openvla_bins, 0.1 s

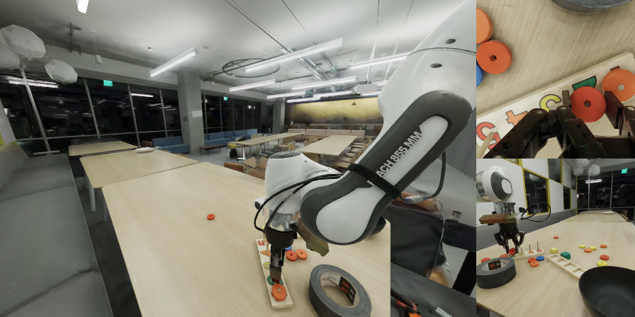R 110 322 428, 2 97 25, -35 24 -91, 37. Camera 460, -1 -97 -25

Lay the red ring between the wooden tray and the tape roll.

128 125 127 128 128 128 0
